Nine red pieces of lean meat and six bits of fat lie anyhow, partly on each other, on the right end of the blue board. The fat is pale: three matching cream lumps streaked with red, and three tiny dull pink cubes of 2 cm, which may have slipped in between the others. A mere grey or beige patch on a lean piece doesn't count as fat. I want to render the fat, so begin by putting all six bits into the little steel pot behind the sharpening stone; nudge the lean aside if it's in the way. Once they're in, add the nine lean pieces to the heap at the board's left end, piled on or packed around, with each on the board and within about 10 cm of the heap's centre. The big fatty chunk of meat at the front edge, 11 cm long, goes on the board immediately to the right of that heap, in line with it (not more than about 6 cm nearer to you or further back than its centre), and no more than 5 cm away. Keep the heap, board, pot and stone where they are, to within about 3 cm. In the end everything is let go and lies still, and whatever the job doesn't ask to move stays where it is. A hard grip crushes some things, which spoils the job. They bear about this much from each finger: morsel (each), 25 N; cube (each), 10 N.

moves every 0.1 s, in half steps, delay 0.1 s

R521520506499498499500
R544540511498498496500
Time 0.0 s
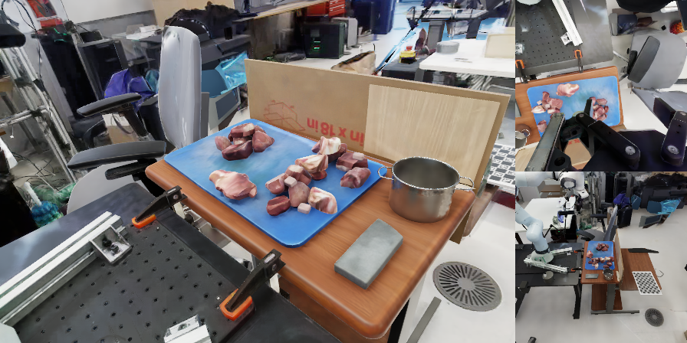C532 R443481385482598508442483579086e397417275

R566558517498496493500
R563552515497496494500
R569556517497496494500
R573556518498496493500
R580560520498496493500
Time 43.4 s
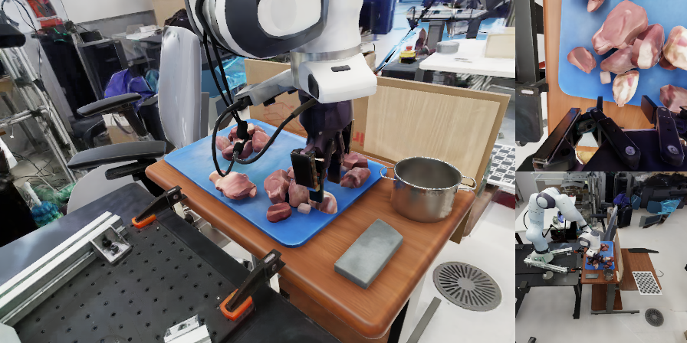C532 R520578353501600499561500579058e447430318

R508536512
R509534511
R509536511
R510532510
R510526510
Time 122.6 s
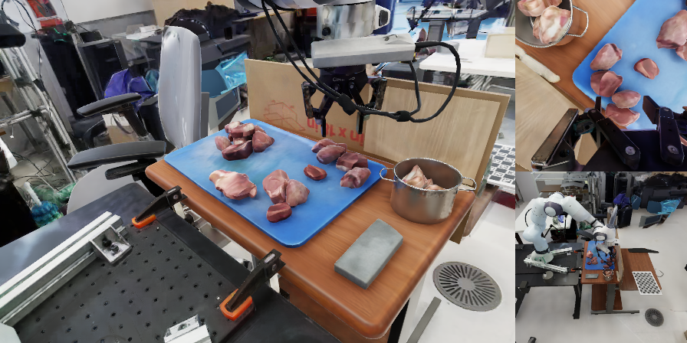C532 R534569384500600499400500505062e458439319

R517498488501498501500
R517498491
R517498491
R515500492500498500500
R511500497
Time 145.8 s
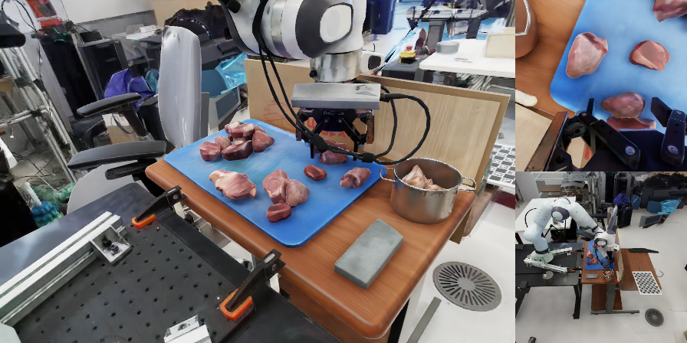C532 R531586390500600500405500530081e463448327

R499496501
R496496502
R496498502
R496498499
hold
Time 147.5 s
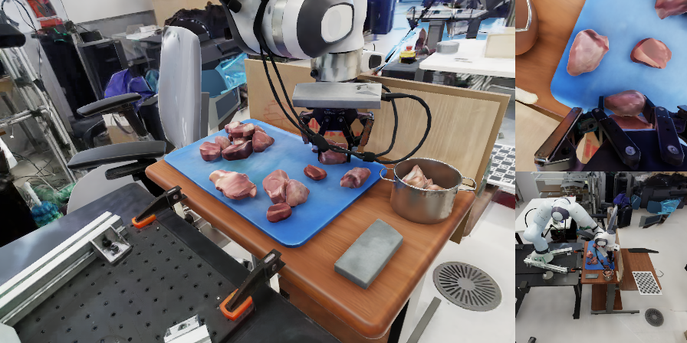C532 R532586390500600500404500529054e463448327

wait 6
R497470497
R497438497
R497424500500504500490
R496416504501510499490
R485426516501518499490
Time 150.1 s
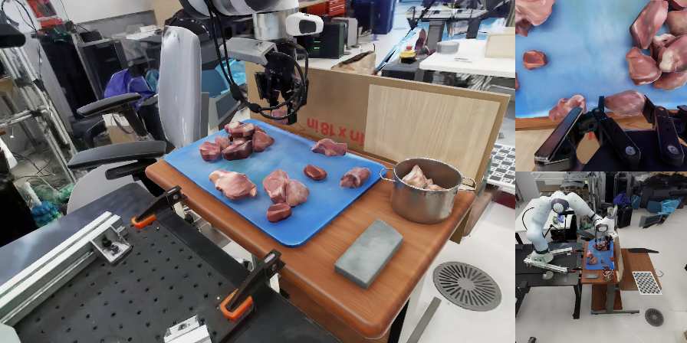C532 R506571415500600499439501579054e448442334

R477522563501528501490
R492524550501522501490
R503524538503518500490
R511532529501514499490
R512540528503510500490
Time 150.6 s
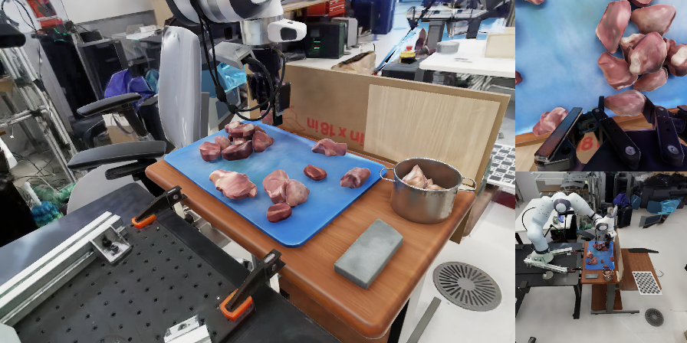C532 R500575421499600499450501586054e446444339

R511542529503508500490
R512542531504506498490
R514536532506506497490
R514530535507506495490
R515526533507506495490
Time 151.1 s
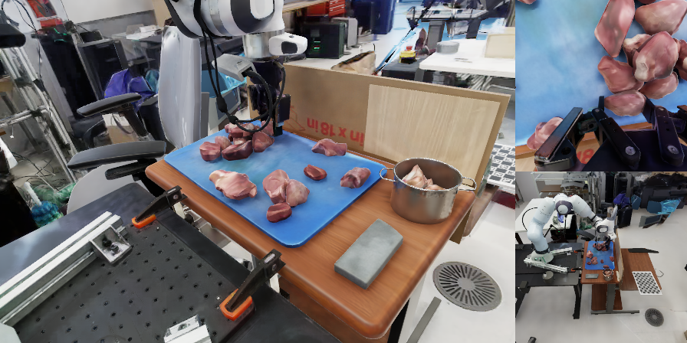C532 R500581420498600497451502587054e447448341

R514526532506506497490
R511528529506506497490
R511528529506506497490
R508526527504506498490
R507524525504506498490
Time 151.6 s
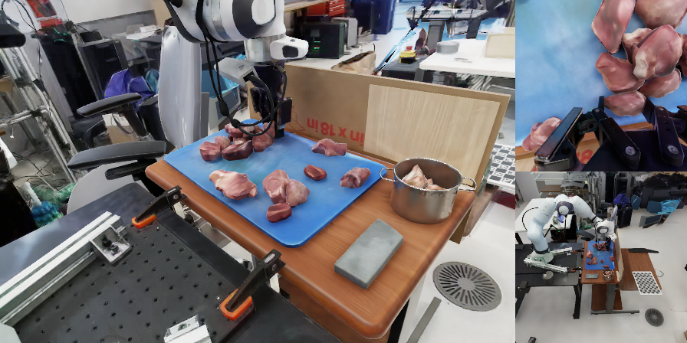C532 R501583421499600498451501587054e448449342

R507522525504506498490
R505522524504506498490
R505520524504504498490
R505518521
R502514515
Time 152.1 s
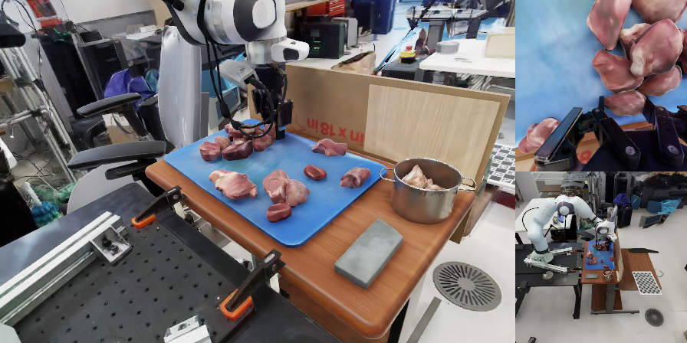C532 R502585423499600499453501588054e448451343

R502506510
R505498507
R503498506
R504498504
R503498503
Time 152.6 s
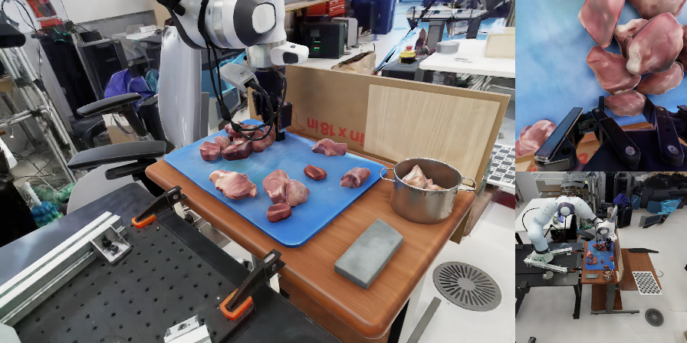C532 R502586424500600499453500588054e448452345

hold
hold
hold
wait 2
R501496499500500500514
R500496497500500500512
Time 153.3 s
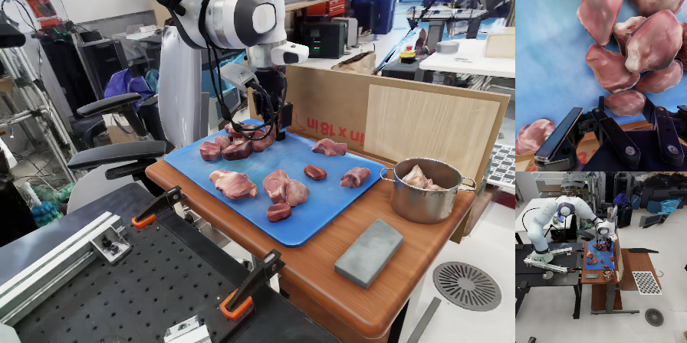C532 R502586425500600500453500588054e448452345

R500466497500500500512
R500436497500500500507
R501428493500502500500
R499426483499506501500
R511430453494512503500
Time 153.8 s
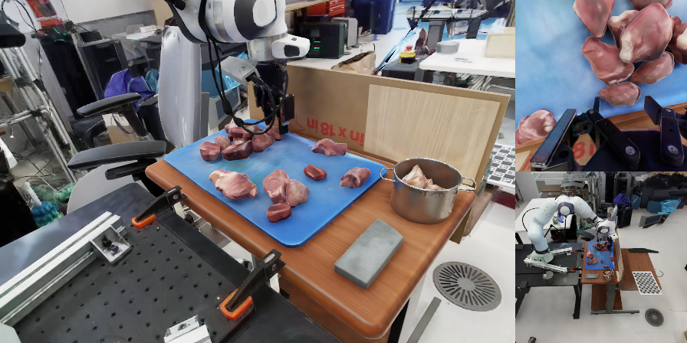C532 R504582427501600502453499588066e448451344

R520436426493516505500
R514450426493514505500
R518458413495516506500
R519464406495518506500
R524466397495520506500
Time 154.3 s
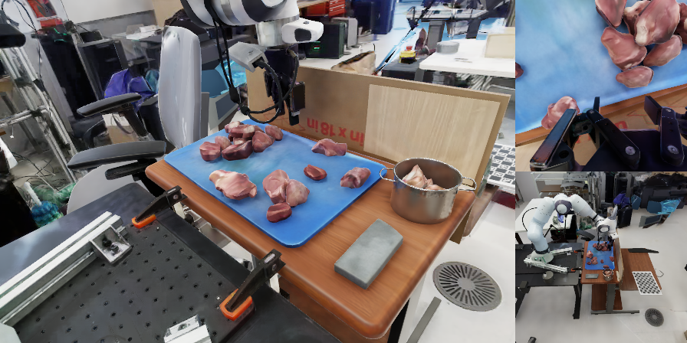C532 R511575420502600502461499592066e448446340

R516468412495516506500
R518468413497518506500
R519468412497518506500
R523468404497520506500
R514472417497516506500
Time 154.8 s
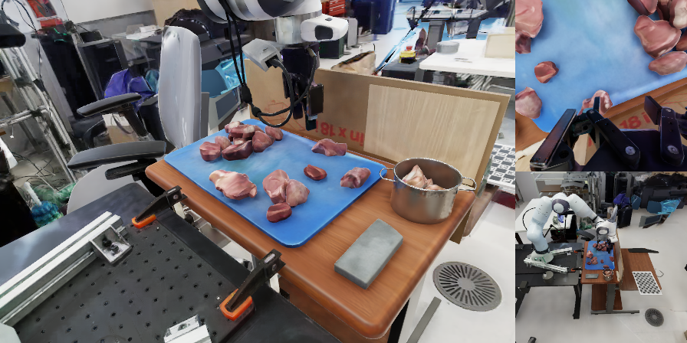C532 R519573408502600501471500596066e449443335

R515472416499518504500
R518472416499518504500
R525470408499520504500
R517472423499518504500
R517472420499518504500
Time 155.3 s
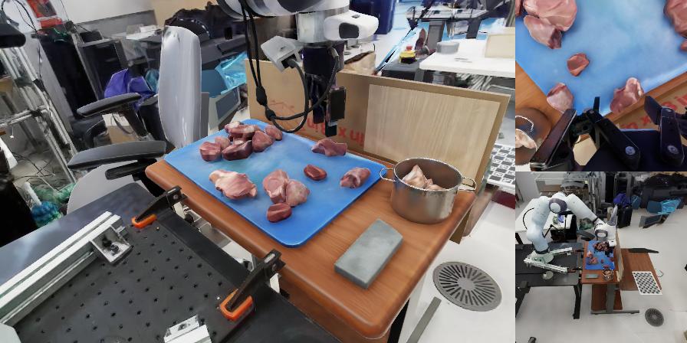C532 R528571395502600500482500598066e451441330

R518472419499518504500
R521472413499520504500
R513474425500516506500
R509474429500516506500
R502476439500514506500
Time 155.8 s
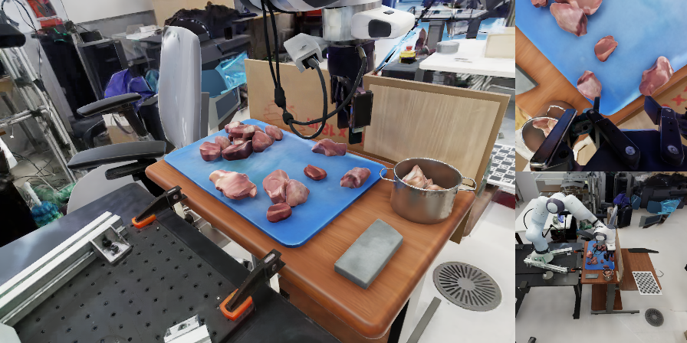C532 R537569382502600500494500600066e453439327

R498476446500512506500
R494476451500510506500
R490478458500508506500
R487478461500506506500
R483480465499506507500
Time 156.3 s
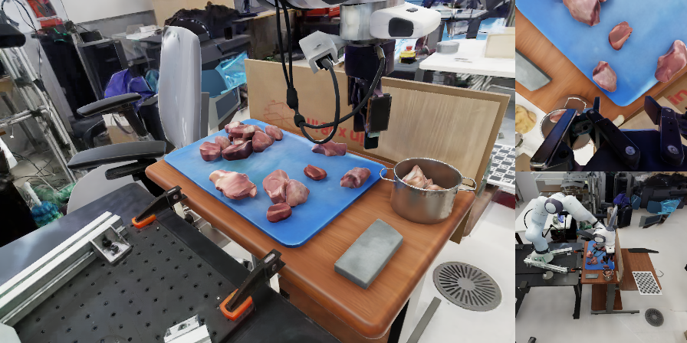C532 R542569376502600500500500600066e455439324

R482480467499506507500
R483480468499506507500
R483480468499506507500
R480480471499504507500
R476480475499502507500
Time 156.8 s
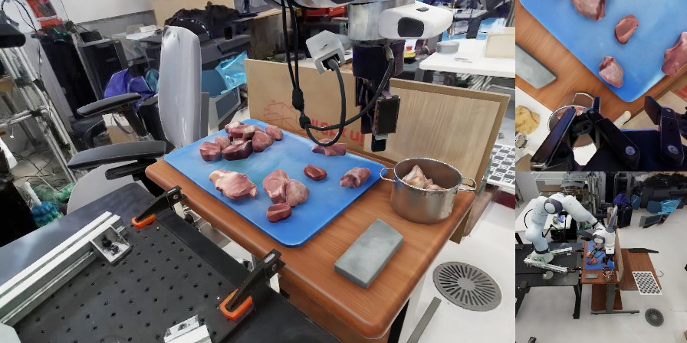C532 R544568372502600500503500600066e455439324

R474480481499502507500
R472480483499502507500
R472480483499502507500
R472480483499502507500
R475480485
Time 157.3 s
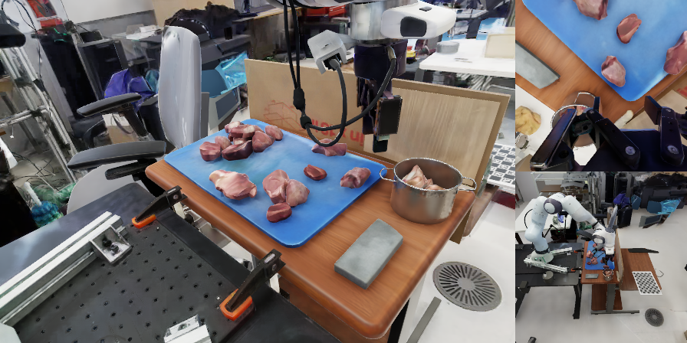C532 R543568371501600500504500600066e455438323

R481484488
R487492493
R494500497
R499506501
R503506503
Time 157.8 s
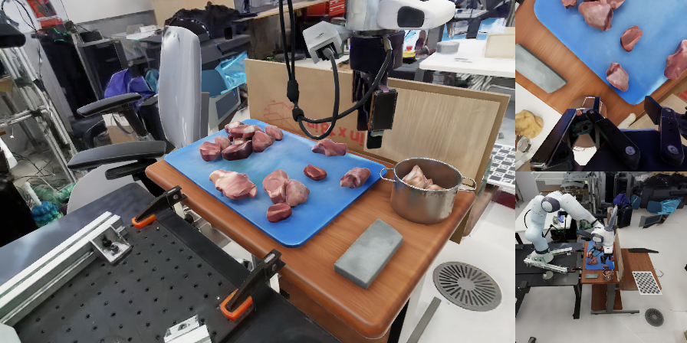C532 R540565369499600500504500600066e453436321

R504506504
R506504505
R506504505
R506504505
R506504503
R506504503
R506504503
R506504503
R496524504501492499500
R485544505501486499500
R482564505500478497500
R480572501500476497500
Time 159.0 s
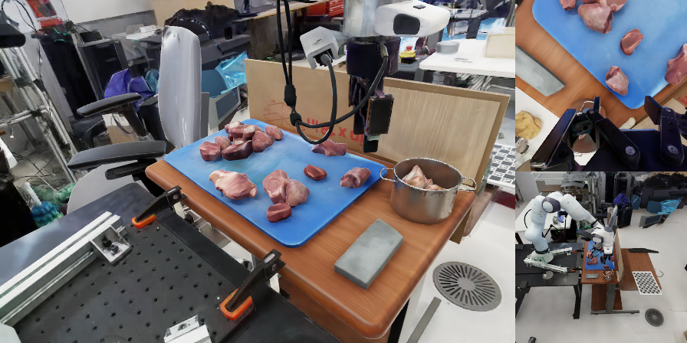C532 R539568370499600500502500600066e454437322

R486560498500478497500
R494550495500484497500
R500540494503488497500
R503532494503492497500
R503528497503492497500
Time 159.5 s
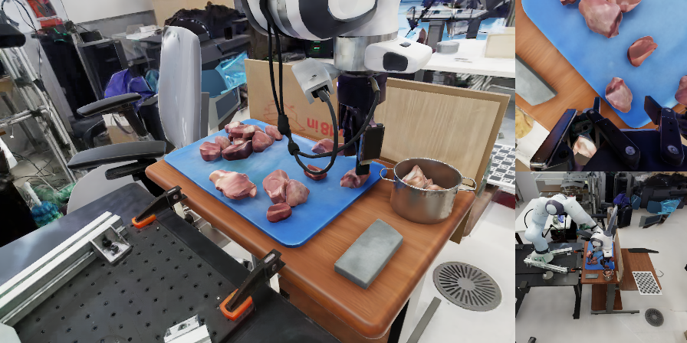C532 R537579370498600499494501600066e457441324

R501526499503494497500
R501522501503494497500
R501522501503494497500
R503520500503494497500
R503518500503494497500
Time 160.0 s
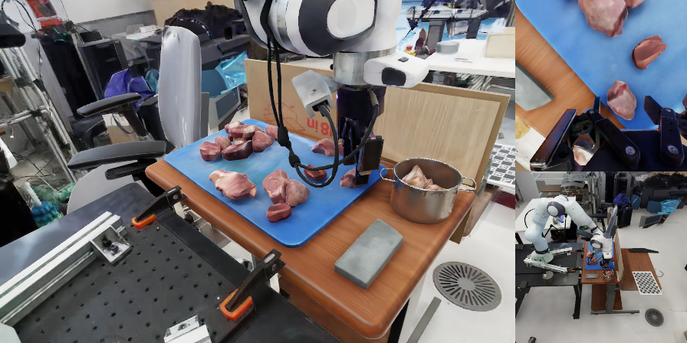C532 R536583370498600499493501600066e459443325

R506514500503494497500
R504508501503496497500
R504504501
R506500503
R506500503503496497500
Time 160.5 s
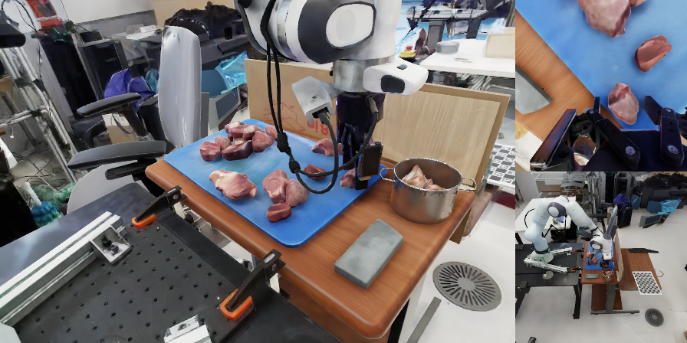C532 R536585370498600499493501600066e459444326

R506500503503494497500
hold
hold
hold
hold
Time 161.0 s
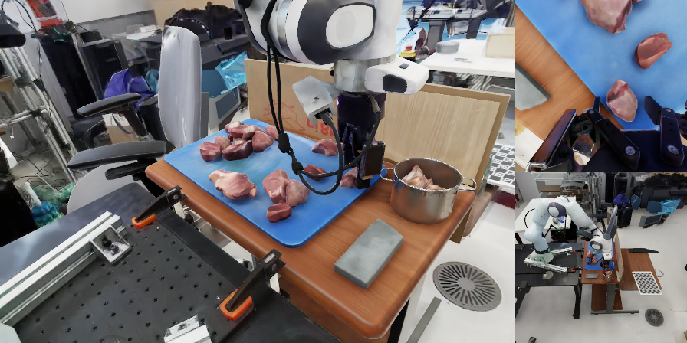C532 R537585370500600500490500600066e460444326

R497500497
R497500497
R496498499
R496500499500502500460
R497500500500502500460
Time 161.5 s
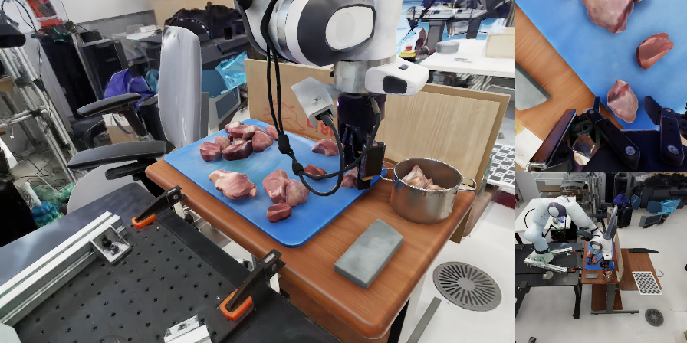C532 R537586370500600500490500599064e460444326

R499500499500502500460
R499498499500500500460
R499498499499500499460
R499498499499500499460
R499498499499500499460
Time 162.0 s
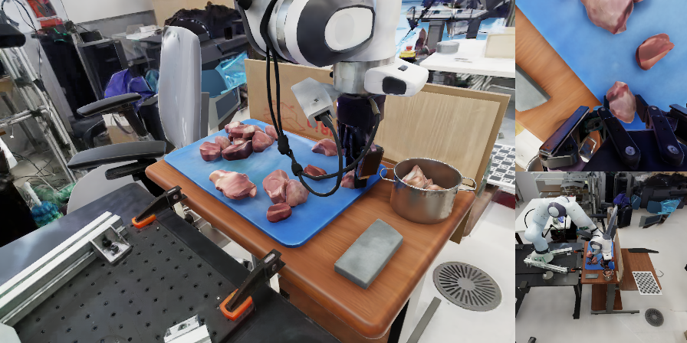C532 R537586370500600500490500600040e460444326

R497468500499502499460
R496436502499504499490
R482408511497506500490
R465386517499508501490
R440394526496508504490
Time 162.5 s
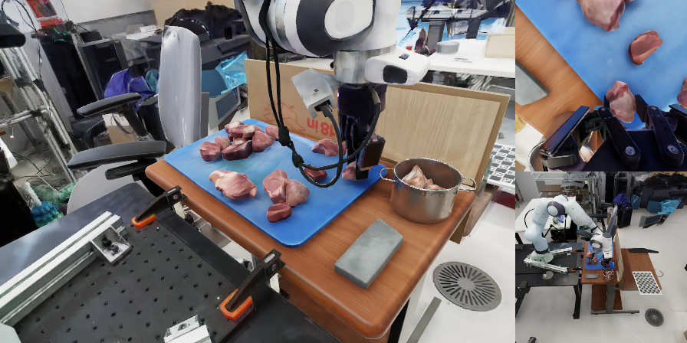C532 R538580372501600502491498600040e458442325

R423410533494510503490
R429438521492508503490
R424462523492508503490
R423478524492508503490
R420484530492508503490
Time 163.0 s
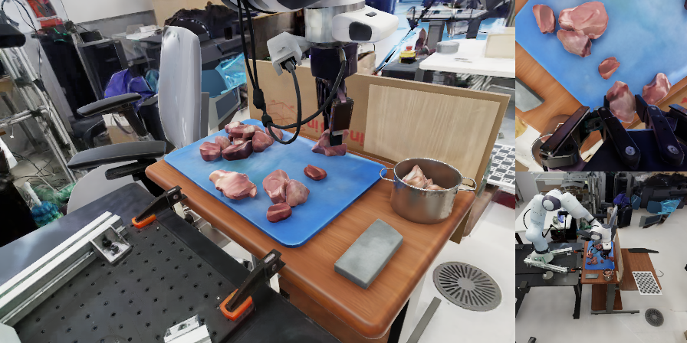C532 R527568381501600503495497600040e449434323

R438484519493506502490
R439482525494506500490
R436482528494508500490
R428482537494508500490
R440484529494508500490
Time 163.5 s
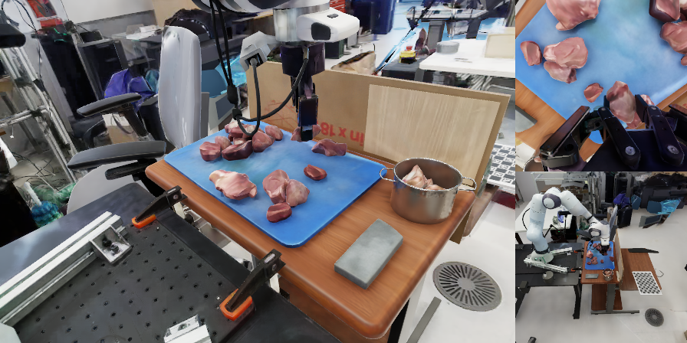C532 R515568389499600502499498600040e444433325

R436484534496508499490
R435484535496508499490
R428484540496508499490
R442484531496506499490
R440484532496506499490
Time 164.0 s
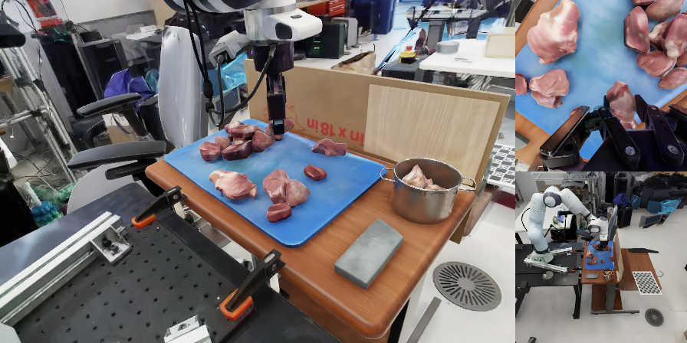C532 R502568398499600502503498600040e440432327

R438486535496508499490
R431486542496508499490
R443486532496508496490
R440486535496508496490
R441486538496508496490
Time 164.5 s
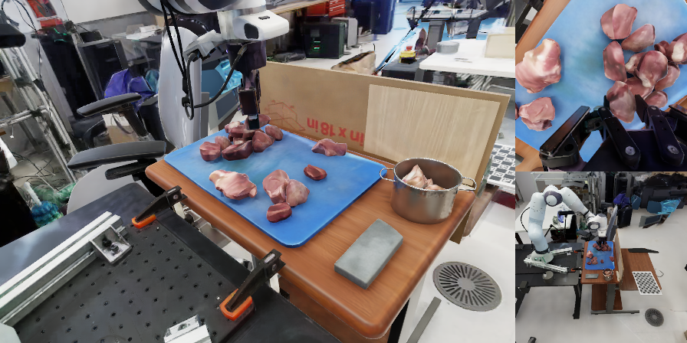C532 R490568407499600502506499600040e436432329

R432486544496508499490
R449486535496506499490
R448488539497506497490
R446488543497508497490
R438490552496508496490
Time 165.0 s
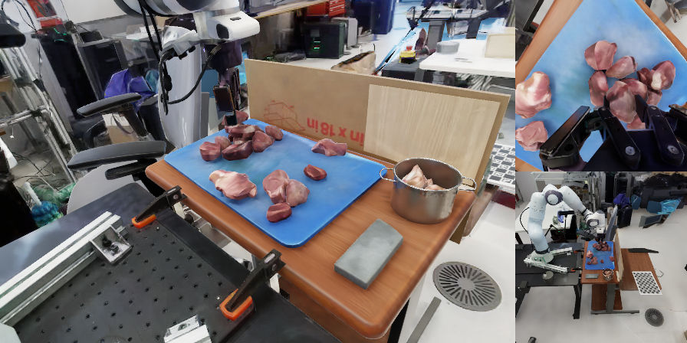C532 R478568414498600502509498600040e432432332

R452492543494508497490
R451504547494508497490
R451518547494508497490
R456524544493508499490
R466538540493506499490
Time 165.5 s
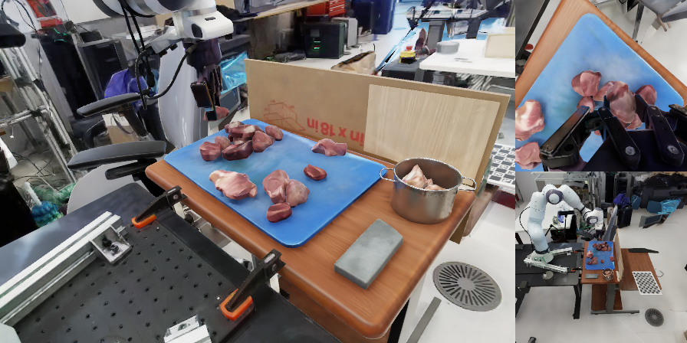C532 R466568422499600503513497599040e429432334

R479548532494506497490
R495556523494506497490
R505558518496504496490
R509554517497504497490
R509544517
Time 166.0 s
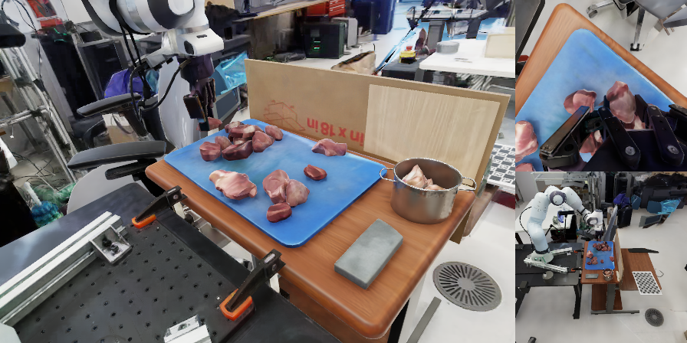C532 R461576425498600501515500599040e428437340

R508536515
R508528515
R508524515
R506522517
R505522515
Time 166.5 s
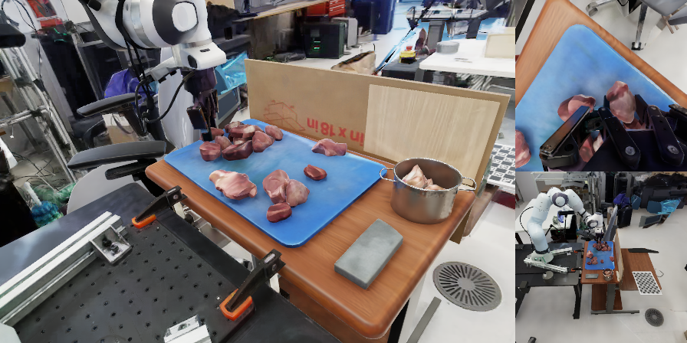C532 R462582425499600500515500599040e429440343

R505520515
R506516514
R506510514
R506506514
R506504514
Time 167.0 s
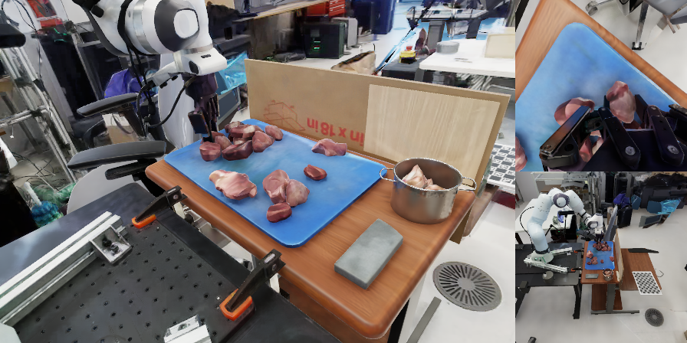C532 R462585426499600500515500599040e430442344

R505502513
R503504511
R503504506
hold
hold
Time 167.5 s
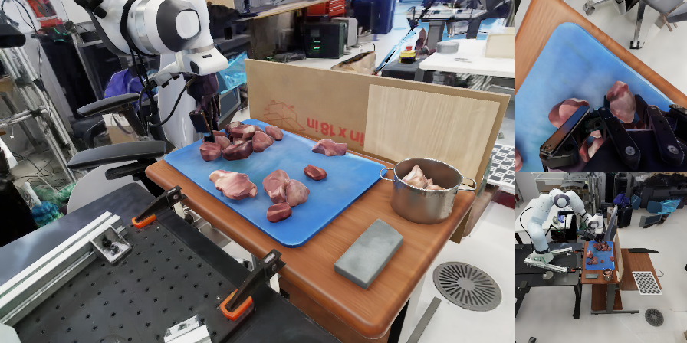C532 R462585428499600501517499599040e430443345

hold
R500496494
R500496494
R498496496
R498496496
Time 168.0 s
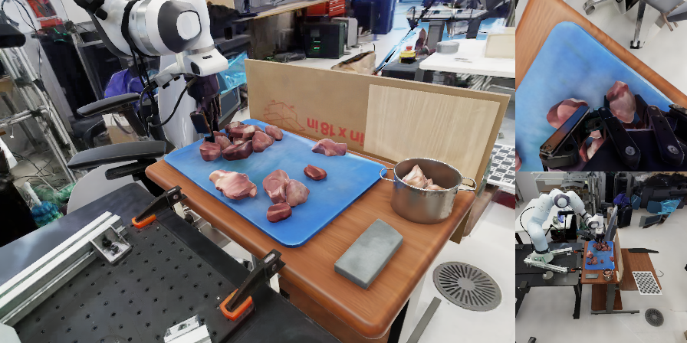C532 R462586428499600500517500599040e430443346

R500496497
R500496497
R500496497
R500496497500500500514
R500494497500500500512
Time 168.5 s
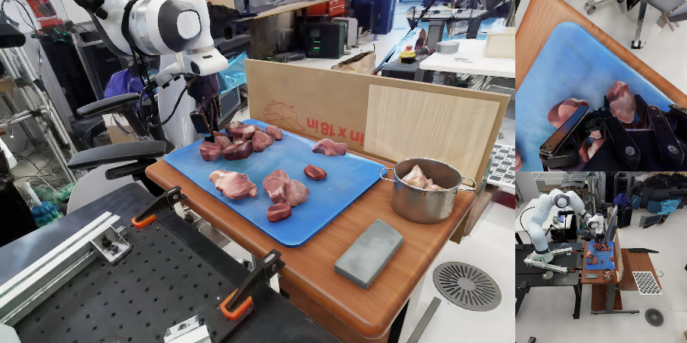C532 R462586427499600500517500599040e430443345

R499466499500500500512
R499436499500500500507
R507418495501496499500
R511412491501492496500
R530424479503490494500
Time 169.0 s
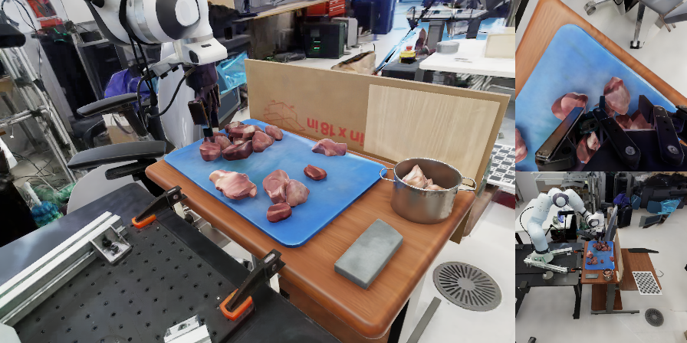C532 R463577429500600500515500599052e429440342

R544438467503486494500
R563460455501484496500
R576474448501480496500
R574484449503482497500
R575492452503480497500
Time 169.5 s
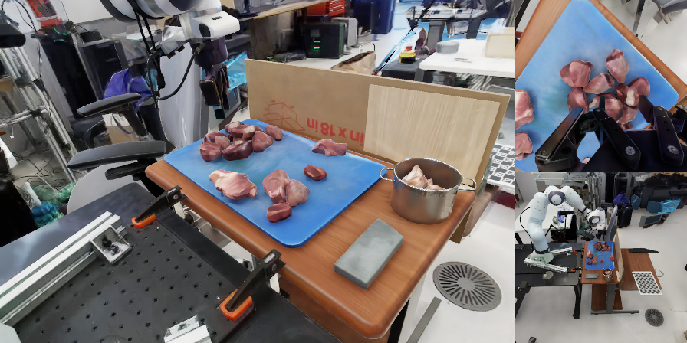C532 R474568425503600501509498600052e430435337

R575496455504480496500
R580500457505478494500
R555502470505482494500
R560502471508482494500
R564502472508482494500
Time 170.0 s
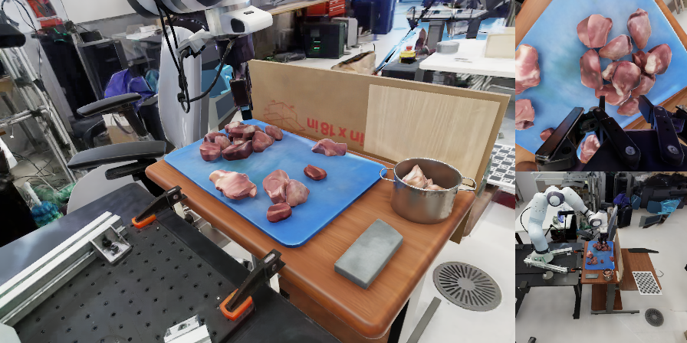C532 R488567417505600501500499600051e435434333

R577500467510480493500
R560502474508484494500
R563502474507484493500
R565504473507482493500
R575504472508480491500
